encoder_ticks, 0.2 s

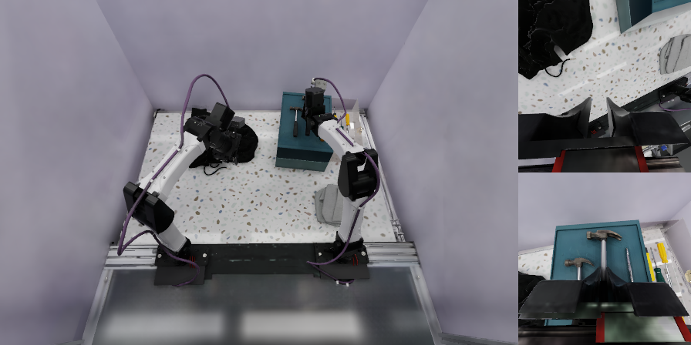R joints 14 116 98 -10 22 13, 574 -217 194, 88 -16 -44, -19 -98 -3, 12. L joints -30 95 97 -67 5 -9, 301 108 220, 33 -30 -90, -39 -91 16, 29. Camera -173 12 964, 49 0 -87, -1 -100 0
2207,3370,3159,1938,2299,2194,12,1709,3126,3157,1288,2110,1940,29

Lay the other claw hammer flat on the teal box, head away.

2205,3379,3150,1935,2290,2183,0,1709,3126,3157,1288,2110,1940,28
